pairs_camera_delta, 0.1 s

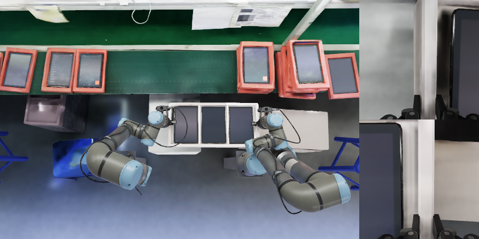R 506 32 1653, 1 8 100, 100 0 -1, 19. L -66 26 1670, 22 10 97, 97 -4 -22, 21. Camera 1652, -2 -16 -99

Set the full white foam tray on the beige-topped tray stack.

R: position x=+12 y=+2 z=+5 rotation rx=-0.2 ry=-0.1 rz=+0.1 grip=-18 | L: position x=+12 y=+1 z=+6 rotation rx=+0.1 ry=+0.0 rz=+0.1 grip=-21
